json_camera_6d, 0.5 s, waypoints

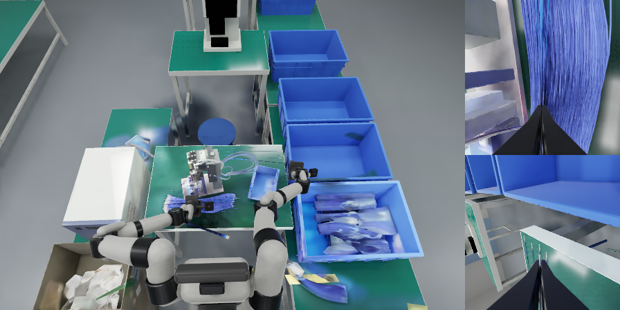R 328 51 1405, 4 -36 93, -8 93 36, 1. L -167 242 1313, 28 -1 96, 6 100 -1, 1. Camera 1288, 0 -53 -85
{"right": {"position": [0.328, 0.051, 1.405], "rotation": [0.996, 0.089, -0.009, -0.080, 0.930, 0.359], "gripper": 0.001}, "left": {"position": [-0.167, 0.242, 1.313], "rotation": [0.959, -0.061, -0.276, 0.060, 0.998, -0.011], "gripper": 0.001}}

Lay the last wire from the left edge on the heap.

{"right": {"position": [0.328, 0.051, 1.405], "rotation": [0.996, 0.089, -0.009, -0.080, 0.930, 0.360], "gripper": 0.000}, "left": {"position": [-0.167, 0.241, 1.314], "rotation": [0.959, -0.059, -0.276, 0.060, 0.998, -0.002], "gripper": 0.020}}
